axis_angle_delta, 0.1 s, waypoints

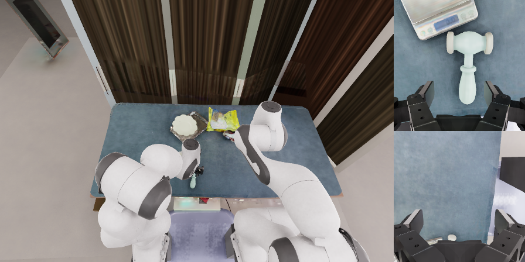R 334 -246 318, 1 1 -100, -100 -1 -1, 85. L 319 41 90, 1 1 -100, -14 -99 -1, 60. Camera -168 40 1224, 57 -3 -82, -3 -100 1

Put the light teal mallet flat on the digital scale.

left position: -0.4 -1.1 -2.5; rotation: -0.04 0.73 -0.69 0.4; gripper: 6.0
